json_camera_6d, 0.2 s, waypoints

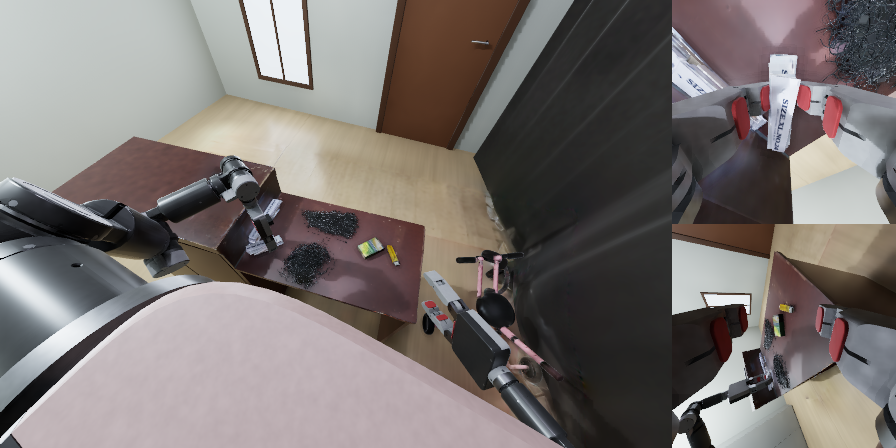R 301 213 707, -19 -42 89, 10 89 44, 106. L -278 87 924, 0 58 82, 52 70 -49, 30. Base. Head 28 55. Camera 834, 0 -57 -82
{"right": {"position": [0.301, 0.213, 0.707], "rotation": [0.978, -0.168, 0.126, 0.097, 0.894, 0.437], "gripper": 0.106}, "left": {"position": [-0.278, 0.087, 0.924], "rotation": [0.854, -0.422, 0.304, 0.520, 0.698, -0.492], "gripper": 0.030}, "base": [0.000, 0.000, 0.000], "head": [0.488, 0.959]}

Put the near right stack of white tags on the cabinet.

{"right": {"position": [0.301, 0.213, 0.707], "rotation": [0.978, -0.167, 0.125, 0.097, 0.895, 0.435], "gripper": 0.106}, "left": {"position": [-0.273, 0.065, 0.888], "rotation": [0.854, -0.424, 0.300, 0.520, 0.699, -0.491], "gripper": 0.029}, "base": [0.000, 0.000, -0.001], "head": [0.486, 0.959]}
